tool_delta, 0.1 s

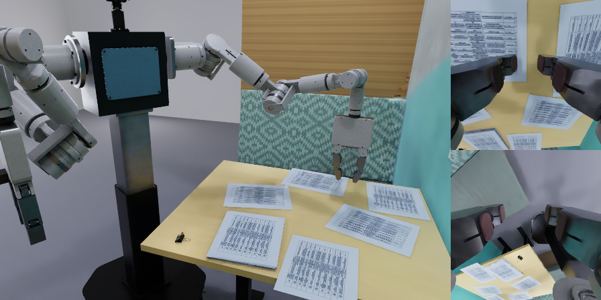R -494 471 710, 2 100 1, -62 0 78, 101. L 544 616 1321, 1 100 -1, 89 -1 -46, 59. Base. Head 16 51. Camera 672, 0 34 94, 100 0 0

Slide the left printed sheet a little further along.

R500500500500500500500 L498499528500500499488 B500500500
